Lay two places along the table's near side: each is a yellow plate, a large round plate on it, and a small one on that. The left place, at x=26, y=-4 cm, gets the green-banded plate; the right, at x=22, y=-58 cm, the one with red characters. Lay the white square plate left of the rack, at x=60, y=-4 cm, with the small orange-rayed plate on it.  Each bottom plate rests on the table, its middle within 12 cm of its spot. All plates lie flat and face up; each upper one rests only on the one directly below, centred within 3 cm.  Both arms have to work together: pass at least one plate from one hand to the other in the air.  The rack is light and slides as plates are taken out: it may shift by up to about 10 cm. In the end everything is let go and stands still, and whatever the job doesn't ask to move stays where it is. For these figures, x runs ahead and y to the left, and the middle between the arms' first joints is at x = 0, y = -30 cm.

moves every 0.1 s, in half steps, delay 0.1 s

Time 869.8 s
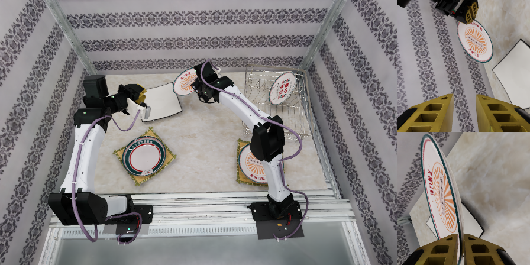C560 R492688417472571565559566454003 L448658380555544571476590463018

R354540501498502538497
R349526504501502541497
R360522502501504539497
R370524500502504537497
R399526499499504530497
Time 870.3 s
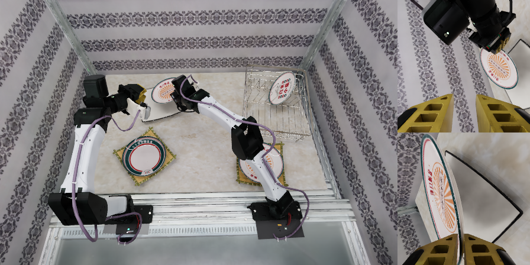C560 R466703417460567563548574452003 L448658380555544571476590463018

R423528501500502526497
R453520502499502520497
R471510503501502516497
R479494503502502513497
R482492499500502510497
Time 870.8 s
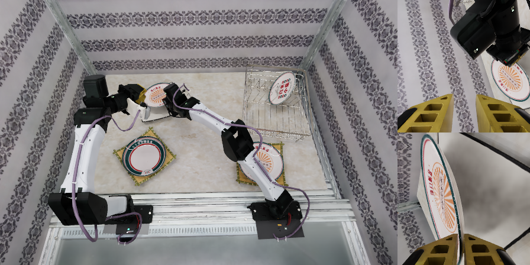C560 R457712417455563563541577451003 L448658380555544571476590463018

R487496494499500508497
R489500494
R489500492
R489500492
R491500492
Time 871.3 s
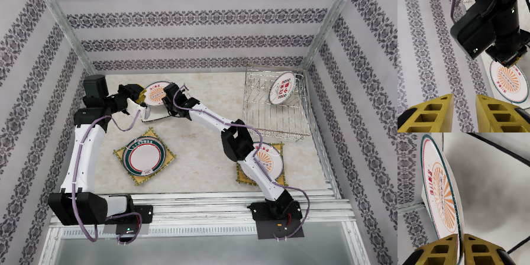C560 R456711418454561564538579452003 L448658380555544571476590463018

R491500492
R493500493
R495500495
hold
hold
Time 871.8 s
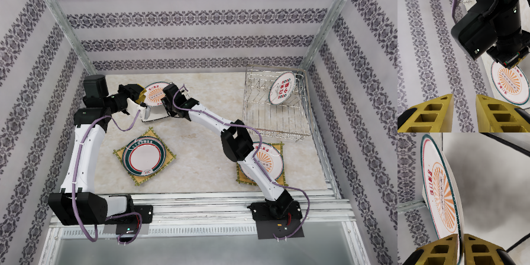C560 R455711417453561563537579451003 L448658380555544571476590463018

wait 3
R498508498
R493516495
R489528492
R487536492
R489538492
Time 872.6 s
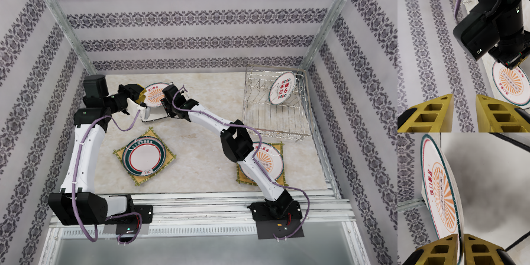C560 R454712416452561563537579451003 L448658380555544571476590463018

R492538497
R498534502
R499530504
R499528504
R500528502
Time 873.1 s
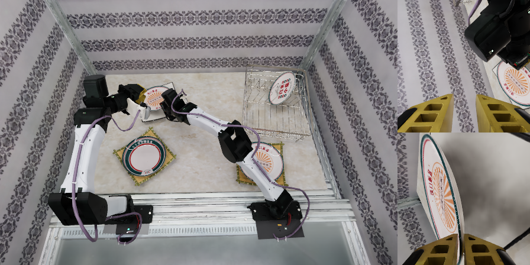C560 R453717415451561562537579451003 L448658380555544571476590463018

R502530502
R502528502
R502522502
R502518502
R502514502
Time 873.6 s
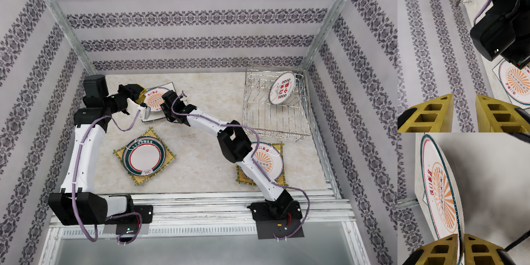C560 R453719415451561562537579451003 L448658380555544571476590463018

R502514502
R502514502
R502512502
R502510500
R502506500
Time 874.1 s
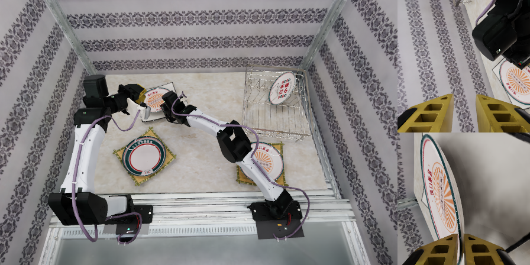C560 R452721415451561562537579451003 L448658380555544571476590463018

hold
hold
hold
hold
hold
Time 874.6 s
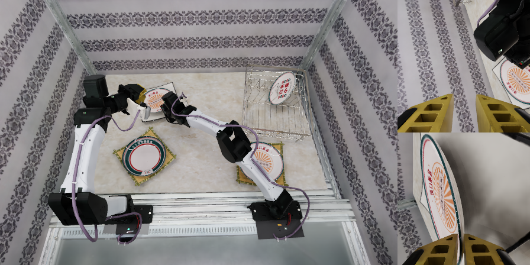C560 R453721415452561563537579451003 L448658380555544571476590463018

hold
hold
R500494500500500500516
R500488500500500500516
R505486497500500498512
R508486491
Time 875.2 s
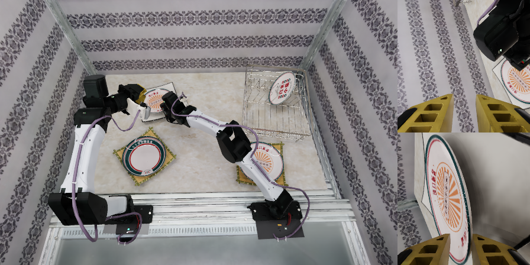C560 R452721416452561563537580452018 L448658380555544571476590463018

R515480482
R521474473
R529448462
R536428455
R546422455
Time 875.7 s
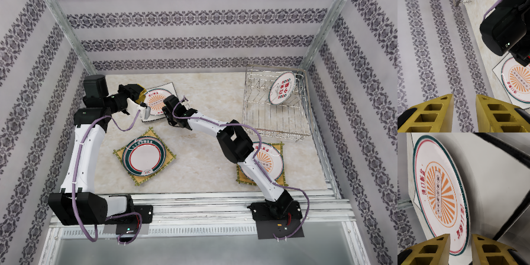C560 R456724411454563563539578451018 L448658380555544571476590463018

R548410459504500503500
R564402468504500499500
R581402475505500493500
R612404485503502484500
R637408491502500474500
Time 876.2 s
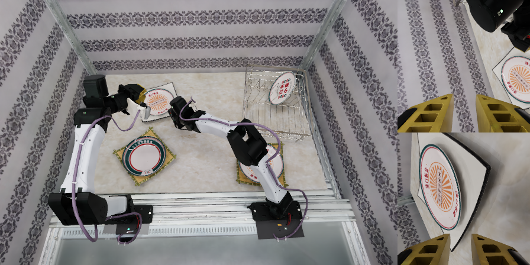C560 R465714403454564562540577450018 L448658380555544571476590463018

R662418501502500464500
R675428500499500457500
R676442494496498455500
R673452487492496452500
R675458483490494450500
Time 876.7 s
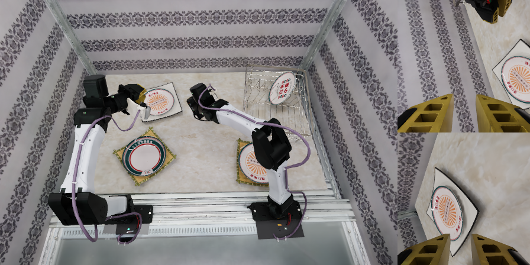C560 R491699407466566567548573452018 L448658380555544571476590463018

R676460480490494450500
R679462476488494449500
R677462474488494451500
R675466471488492451500
R674468467488492451500
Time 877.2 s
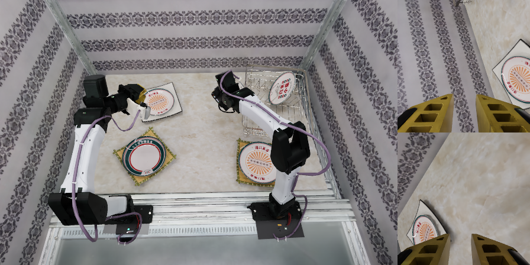C560 R520691410484572567563560451018 L448658380555544571476590463018

R674470465488492453500
R673474463487492455500
R673480463485492455500
R669486462485492455500
R665490461485490457500
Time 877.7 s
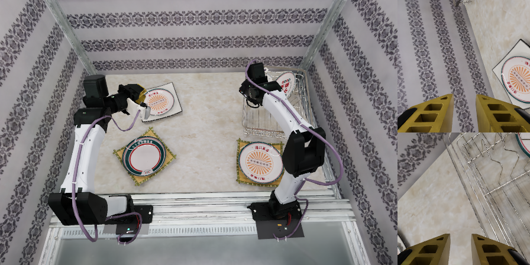C560 R548686412500574567573546449018 L448658380555544571476590463018

R663492463487490459500
R660492467487490459500
R653492472488490461500
R633494480492490464500
R618498488493488468500
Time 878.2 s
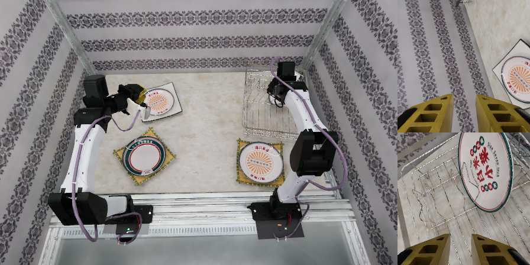C560 R580688411518575564580526446018 L448658380555544571476590463018

R586508496494488475500
R564516503493490483500
R537530508492490488500
R523542510489492494500
R512532502490494496500
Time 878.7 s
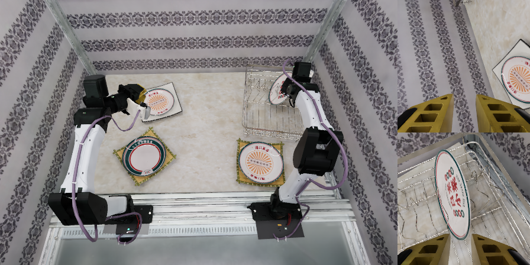C560 R597689414527571565584515448018 L448658380555544571476590463018

R509520493492496499500
R508510489492496499500
R509510485492496499500
R507512485490496500500
R507512485490496500500
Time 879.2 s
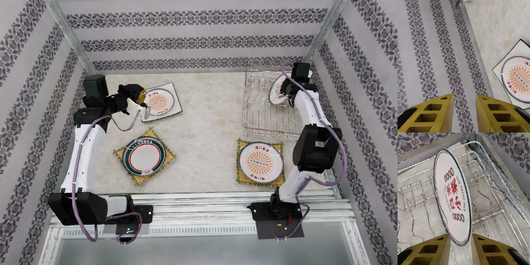C560 R598691415527571565585514449018 L448658380555544571476590463018

R505512485492498501500
R500512486492498501500
R496512487493498503500
R496510489493498503500
R497506493
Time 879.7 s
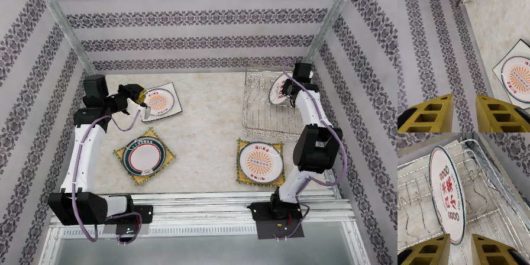C560 R599692414528572563585512449018 L448658380555544571476590463018

R497504495
hold
hold
hold
R503504509502498502500
R505512517
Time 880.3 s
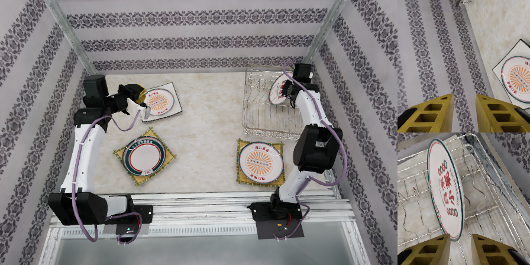C560 R599693413527574562586511450018 L448658380555544571476590463018

R508520524
R509524530
R507512530
R509500532510498500500
R511492532513498498500
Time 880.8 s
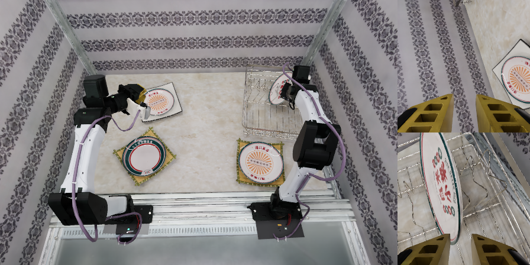C560 R600699414525577559586511450018 L448658380555544571476590463018

R510492534513498498500
R508498534511500498500
R507498532508500499500
R507494530509500497500
R507486530511500498500
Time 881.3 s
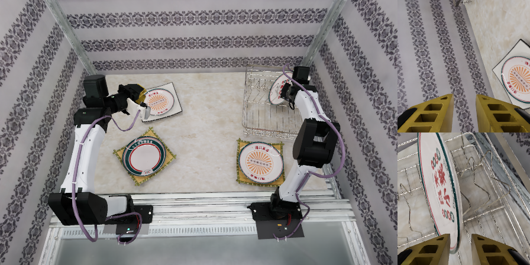C560 R600702416524577559586511450018 L448658380555544571476590463018

R509480530513500498500
R509478530513500498500
R507478528513500498500
R505476527513500498500
R505476527513500498500
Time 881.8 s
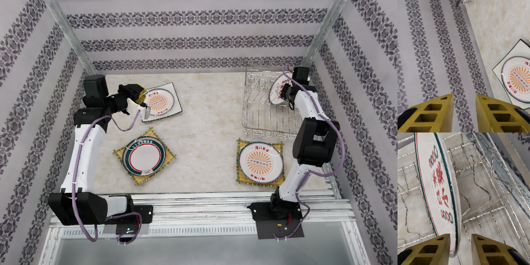C560 R601703416524577559586512450018 L448658380555544571476590463019

R506476525511500498500
R504478523511500498500
R506484515507500497482
R505492507504500499482
R504498501502500498495
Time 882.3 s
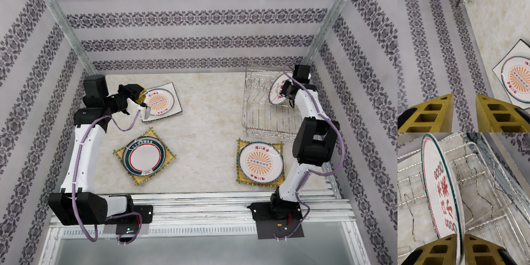C560 R601700419525574563586513450004 L448658380555544571476590463019

hold
hold
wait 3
R502484502 L509504495500500500523
R503470505504500499497 L516506491500500500523
R507448505 L536514478500500502512
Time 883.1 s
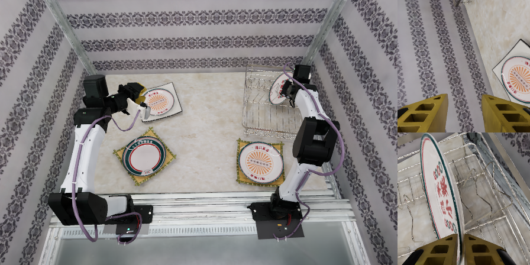C560 R602700419525574563586513451004 L448658380555544571476590463035

R509426508508500499497 L550520466
R511404506508500499497 L575524452
R508398499 L584524447502496502500
R505394493 L595528443502494502500
R502394490 L596530448502490500500
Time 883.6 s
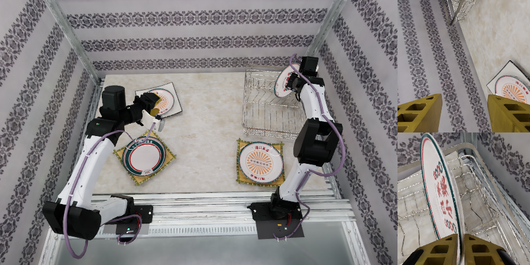C560 R606687421528570565585513450004 L464664369559547566472588462041

R496412489495496505497 L596536450502486500500
R490434486493496507497 L595534455502484500500
R490466476486496508497 L593530457504482499500
R491484470484496509497 L592526461507480497500
R480482460487496516497 L596532462505480497500
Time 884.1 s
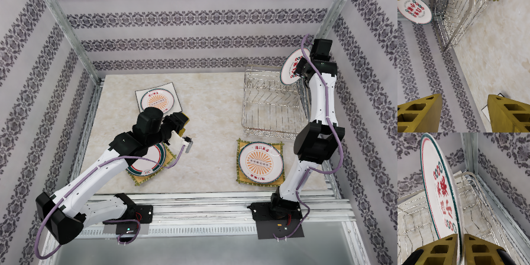C560 R607669422527568568586515451004 L488672353561551561466586462041

R470472452492494523497 L599536464503478496500
R446466434496490536497 L592536473503478496500
R427454416500488547497 L583530480505480495500
R405446392504486558497 L567518501505480493500
R388442375507486564497 L558508514508482489500
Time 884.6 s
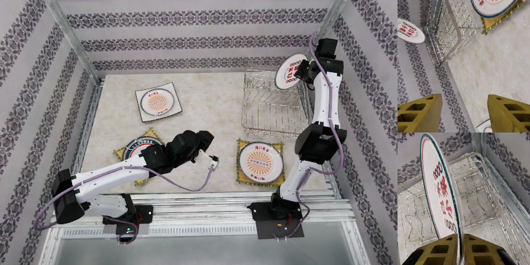C560 R602669415512575565586525455004 L508683341558555560462584460041

R380458372507486564497 L546494528508484487500
R380474382505484564497 L539482533509488485500
R386496393502484561497 L530470527509492485500
R393504404502486559497 L523466522509492485500
R396508409503486555497 L518466515508494487500
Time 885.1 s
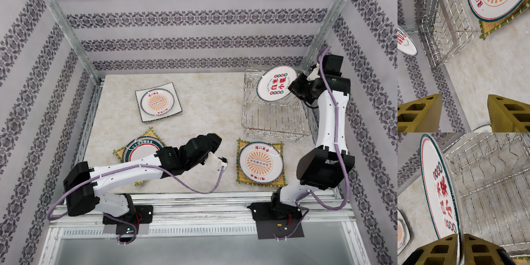C560 R585666393481574565576553462004 L514688342555555562463583459041

R398504411505486554497 L516470515506494489500
R397502413507486552497 L514472515506494489500
R395506413508484550497 L514474515506494489500
R395512415506484550497 L510480512506494491500
R397516415503482551497 L507486507503496494500
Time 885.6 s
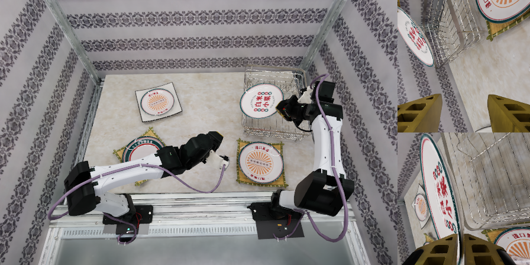C560 R572675376459567562561570464004 L516686344557552564467585460041

R400514422504482549497 L503492505
R407514427504484547497 L500496502
R419508439503486541497
R432502450504488537497
R447494465503490531497
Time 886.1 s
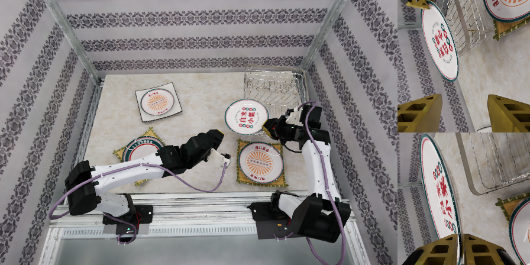C560 R559683363441557558546582467004 L516684345557550566469587461041

R456492470502490525497
R464488475501490520497
R468488476501492518497
R472486477501492516497
R473484477500492514497
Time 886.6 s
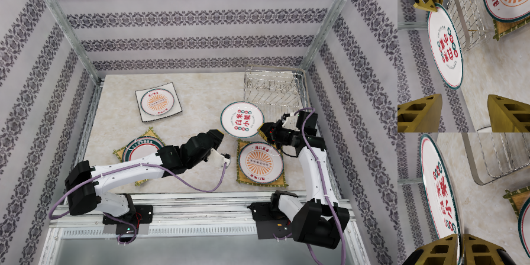C560 R556685361437552558540586468004 L516684345557550566469587461041

R475482479500492512497
R475484479500492512497
R477484480500492512497
R481488481500492510497
R488494486499496506497
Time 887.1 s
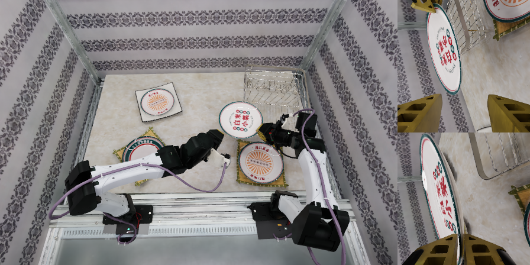C560 R554683359434549557538587470004 L516684345557550566469587461041

R492502490
R497504493
R500504498
R502504498
hold
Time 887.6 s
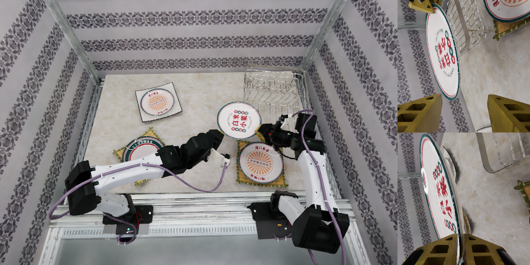C560 R552683358432547556537588470004 L516684345557550566469587461041

R502504498
hold
hold
hold
hold
hold
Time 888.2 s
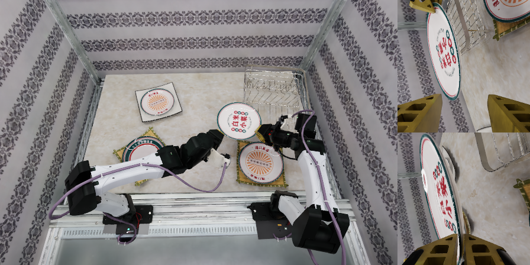C560 R552683358432547556536588470004 L516684345557550566469587461041

L508504510507500497500
L519506521512498492500
L529512529511498494500
L534520536509498495500
L523516532509498497500
L521504532509498495500
L523496530509500493500
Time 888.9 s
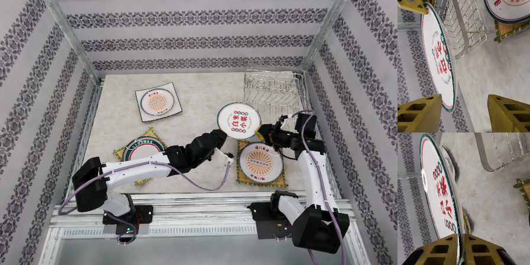C560 R552683358432547555536588469004 L520688348557548567470588462041

L522498528507500495500
L522498526505500495500
L522490524505500493500
L526486525507502493500
L528484525507502493500
